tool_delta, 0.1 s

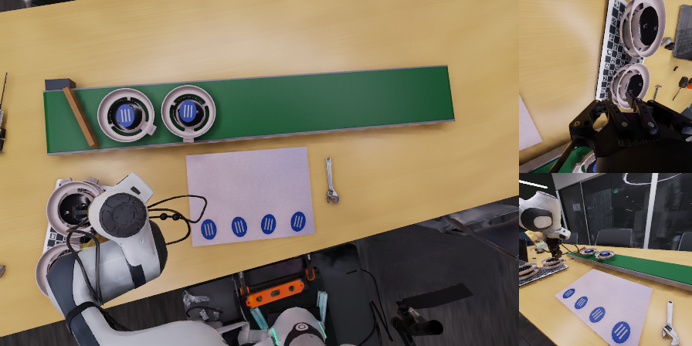R -321 784 -50, -45 89 -4, -89 -45 -1, 40. Camera 893, 9 99 6, 100 -9 0

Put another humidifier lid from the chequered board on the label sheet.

R499501499499498501501
